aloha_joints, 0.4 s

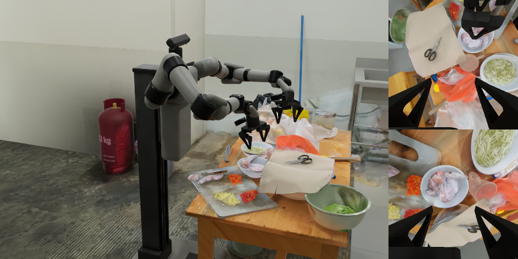R joints -60 29 -79 -123 -37 29 -76, 390 73 156, 17 9 -98, 52 84 17, 90. L joints -19 71 -8 -119 8 -7 -79, 499 203 236, 8 -52 -85, -88 37 -31, 89. Torso joints 600. Base. Camera 747 -1676 865, -33 88 -34, 94 35 0
[-0.332, 1.232, -0.132, -2.080, 0.139, -0.124, -1.373, 0.99, -1.047, 0.512, -1.386, -2.143, -0.644, 0.506, -1.318, 0.99, 0.600, 0.000, 0.000, 0.000]

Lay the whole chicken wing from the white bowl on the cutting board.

[-0.332, 1.232, -0.132, -2.080, 0.139, -0.124, -1.374, 0.99, -1.047, 0.512, -1.386, -2.143, -0.644, 0.506, -1.318, 0.99, 0.600, 0.008, 0.000, 0.000]
